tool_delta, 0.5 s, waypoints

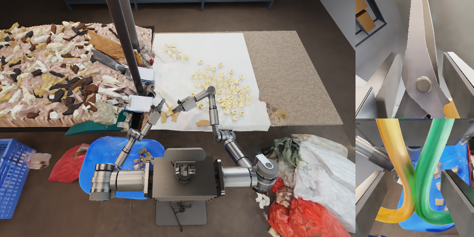R -34 1042 610, -87 23 -44, -17 69 70, 38. L -98 979 659, 53 -53 66, 18 -69 -70, 28. Camera 1518, 0 88 47, 100 0 0

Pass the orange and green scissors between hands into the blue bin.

R515486486499500500522 L521514491499500499472
